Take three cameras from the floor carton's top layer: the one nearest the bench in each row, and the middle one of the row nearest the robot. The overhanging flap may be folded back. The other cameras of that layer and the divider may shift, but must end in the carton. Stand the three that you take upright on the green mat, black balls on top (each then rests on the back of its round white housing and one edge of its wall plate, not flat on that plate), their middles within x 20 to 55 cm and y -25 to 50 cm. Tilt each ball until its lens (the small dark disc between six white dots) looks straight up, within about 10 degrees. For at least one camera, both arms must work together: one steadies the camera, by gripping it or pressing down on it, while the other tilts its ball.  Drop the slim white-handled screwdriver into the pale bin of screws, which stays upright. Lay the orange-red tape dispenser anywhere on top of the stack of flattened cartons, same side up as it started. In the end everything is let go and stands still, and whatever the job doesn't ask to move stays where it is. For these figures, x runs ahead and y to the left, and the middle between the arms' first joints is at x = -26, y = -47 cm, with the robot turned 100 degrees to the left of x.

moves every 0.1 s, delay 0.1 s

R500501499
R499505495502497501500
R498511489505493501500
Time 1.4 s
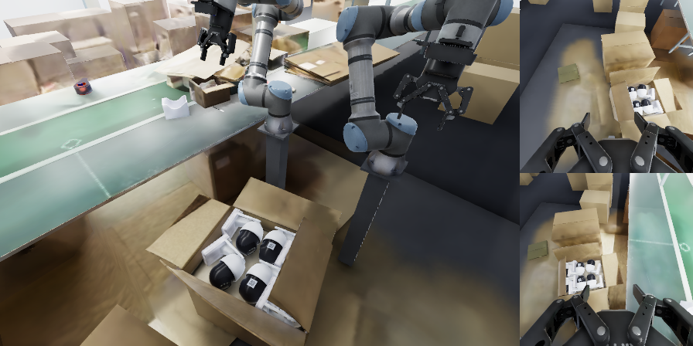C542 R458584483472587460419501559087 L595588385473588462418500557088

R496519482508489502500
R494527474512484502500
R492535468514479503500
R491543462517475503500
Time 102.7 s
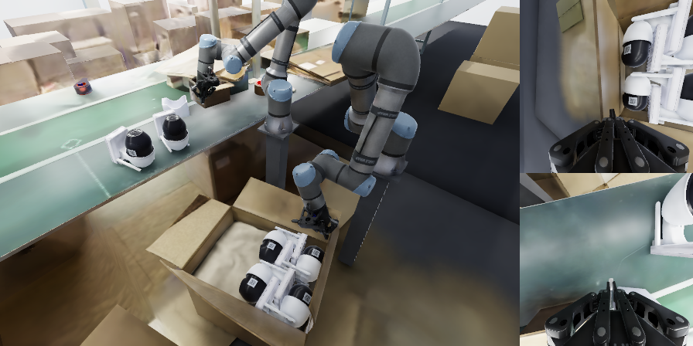C542 R424662572477597505415482451008 L566720399537591482418541540000

R478494503498520495492
R471492504497526493492
R465491505497531492492
R460491506497536491492
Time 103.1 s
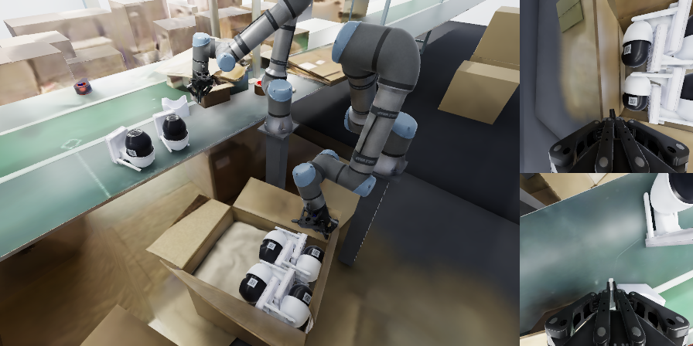C542 R420661572481598506408485463008 L566720399537591482418541540000

R456492508497540490492
R452493509498544490492
R450494511499547490492
R448496512500549489492
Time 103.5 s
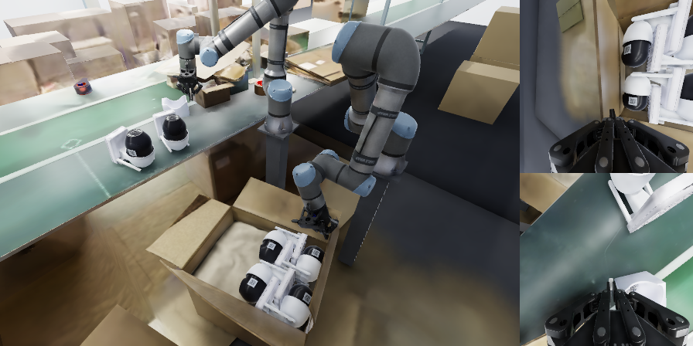C542 R409659574491599508401492494008 L566720399537591482418541540000

R448498514502551489492
R448500515503552489492
R449503517504552489492
R451505518506551489492
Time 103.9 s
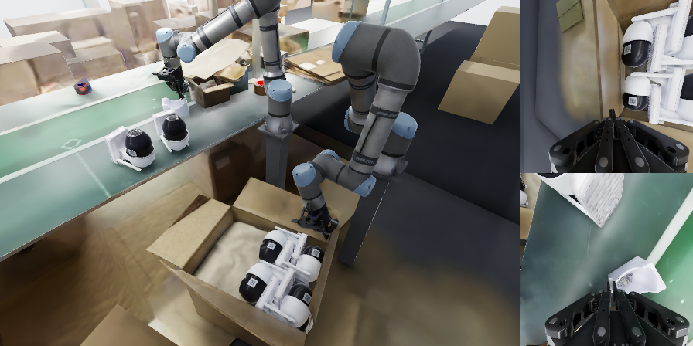C542 R396658576504599510406500535008 L566720399537591482418541540000

R454507519507550489492
R458509519508548490492
R462510519509545490492
R466511518509542491492
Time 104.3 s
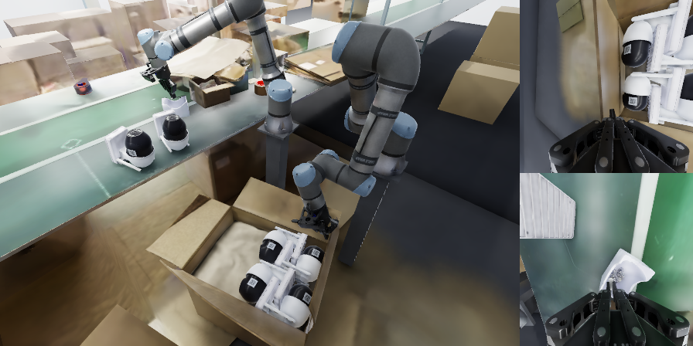C542 R384660581519598511433505574008 L566720399537591482418541540000

R471511517509538492492
R475511516508534493492
R480510514507528494492
R485509512506523495492
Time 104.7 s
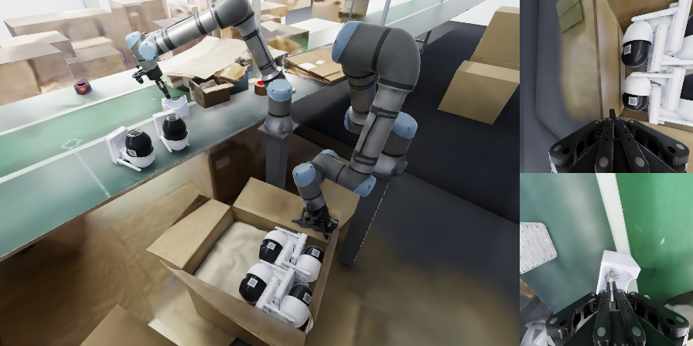C542 R377662584527596510456503590008 L566720399537591482418541540000

R490507509505516496492
R494505507503511497492
R497503504502506498492
R499502503501503499492
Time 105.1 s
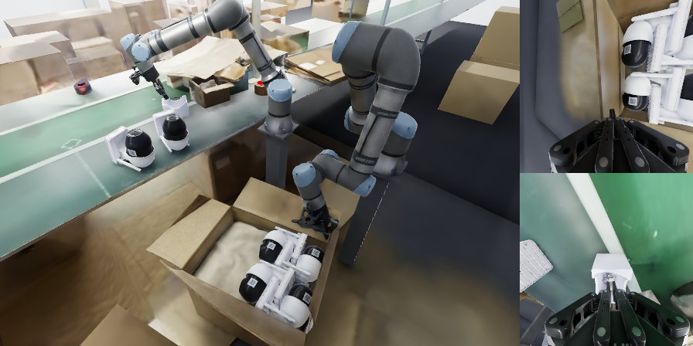C542 R374663586532594510470500595008 L566720399537591482418541540000

R500501502
R501501502
R501501502
hold
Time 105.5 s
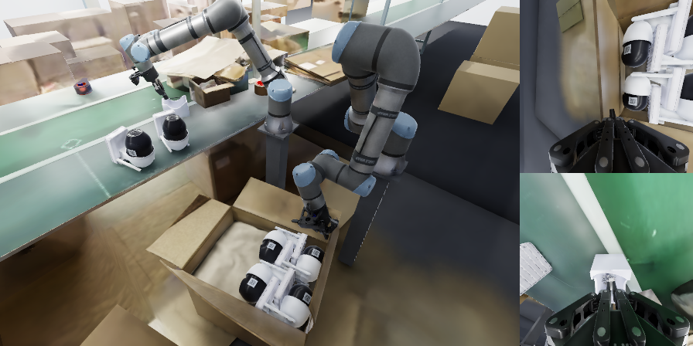C542 R374664587533594510472500596008 L566720399537591482418541540000

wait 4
R501500500
R502500500
R502500500
R503500500
R503500501
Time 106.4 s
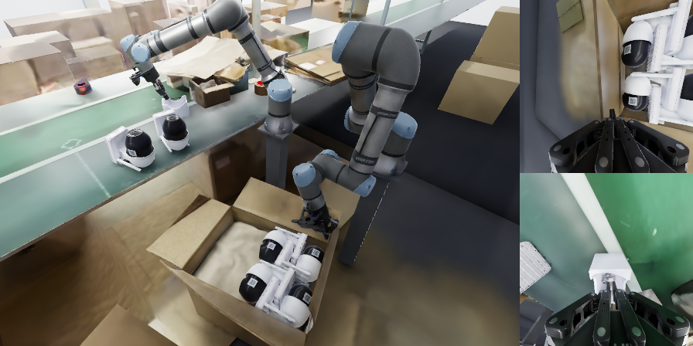C542 R375664587533594510472500596008 L566720399537591482418541540000

R503500501
R503500501
R503499501
R502499501
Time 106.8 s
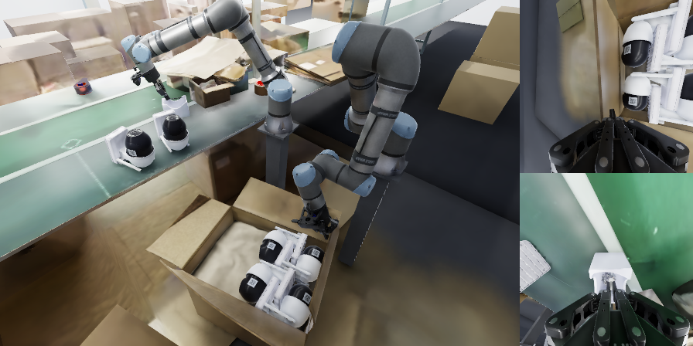C542 R375665588533594510472500596008 L566720399537591482418541540000

hold
hold
hold
hold
R500499500500500500522
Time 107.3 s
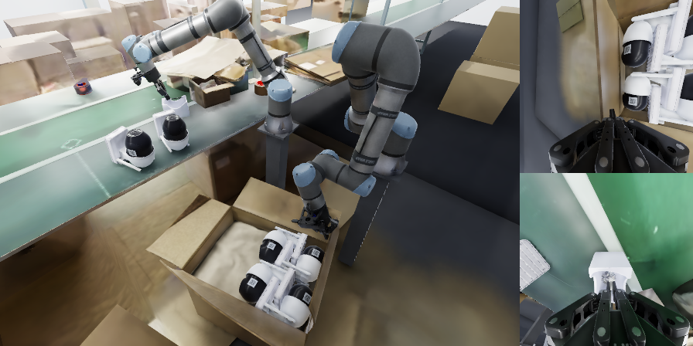C542 R376664588533594510472500596008 L566720399537591482418541540000

R500499500500500500522
R500499500500500500522
R500500500500500500522
R500500500500500500520
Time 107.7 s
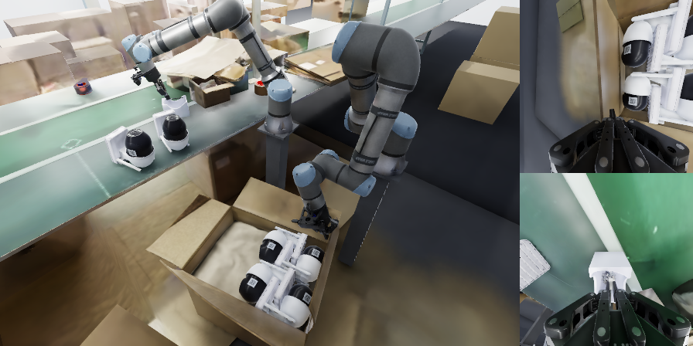C542 R376664588533594510472500596018 L566720399537591482418541540000

hold
hold
hold
hold
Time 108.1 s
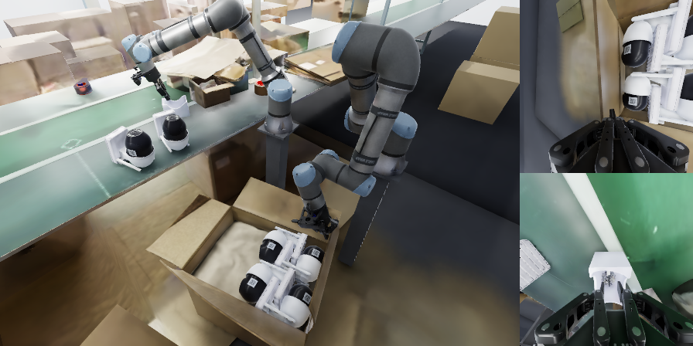C542 R376664588533594510472500596030 L566720399537591482418541540000

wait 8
L497506502502500500500
L490522508509500502500
L479543518520499504500
L468564529531498506500
L459578539540496509500
L453583547545494511500
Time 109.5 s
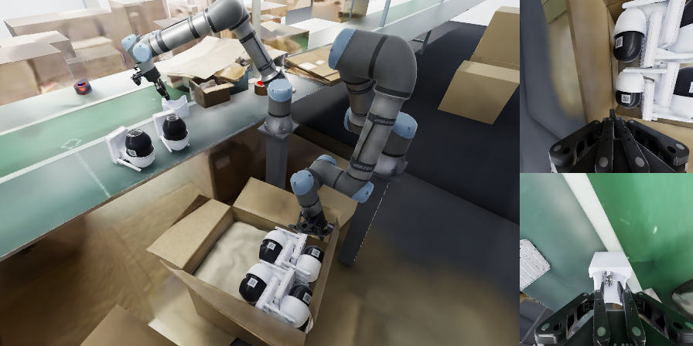C542 R376664588533594510472500596030 L562728402534594495417533545000

L452579549545492513500
L455567546541491512500
L464550537532491510500
L475532525521494507500
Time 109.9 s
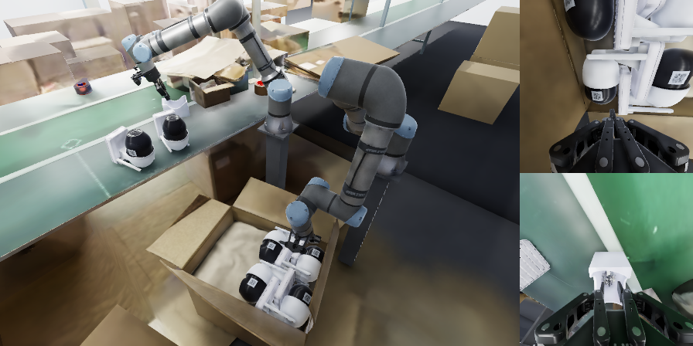C542 R376664588533594510472500596030 L551747414525592531412508548000

L485519515513496504500
L492510507506498502500
L497505503503499501500
L499502501
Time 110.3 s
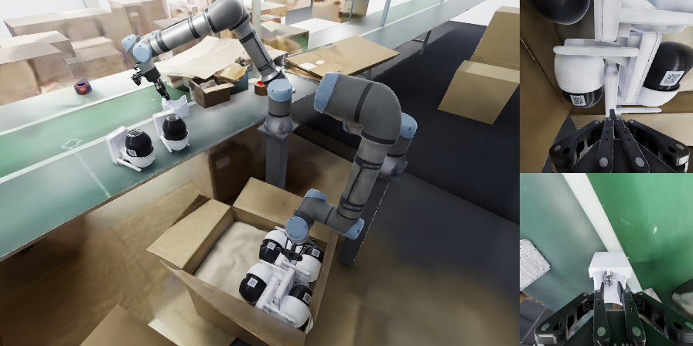C542 R376664588533594510472500596030 L546753418520588544410498544000

hold
hold
hold
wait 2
L500503500500500500537
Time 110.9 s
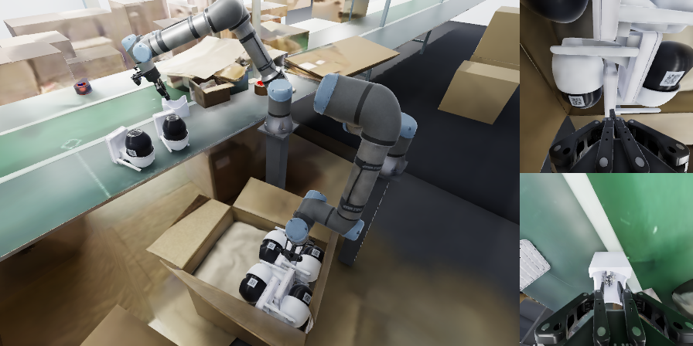C542 R376664588533594510472500596030 L546753418519587545410497544000

L500505500500500500537
L500508500500500500537
L500509500500499501537
L500510500500499501530
